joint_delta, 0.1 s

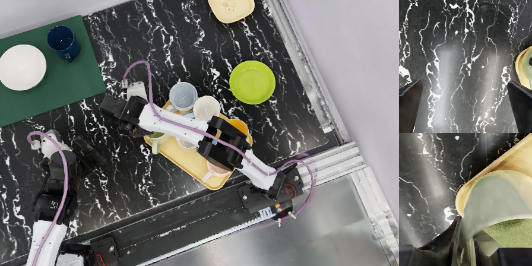R joints 46 125 105 -63 11 54, 299 4 61, 22 -4 -98, -14 -99 1, 9. L joints -27 61 47 -33 -10 -39, 263 182 155, 69 -15 -71, 14 -93 33, 89. Camera -20 -58 1306, 20 -7 -98, -35 -94 0

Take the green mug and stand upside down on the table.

R481385456595421472491 L563533542545681494500
